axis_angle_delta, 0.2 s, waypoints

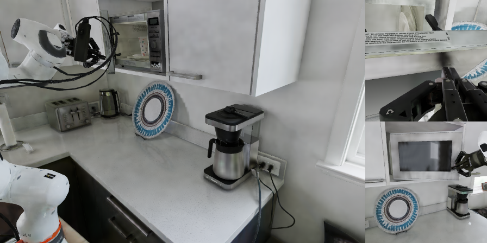R 454 194 599, 94 8 -33, -32 -3 -95, 0. Camera -168 -722 684, 75 56 -36, 60 -80 -1

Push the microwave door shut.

position: 3.5 -2.4 -0.4; rotation: 0.15 -0.66 -0.74 4.1
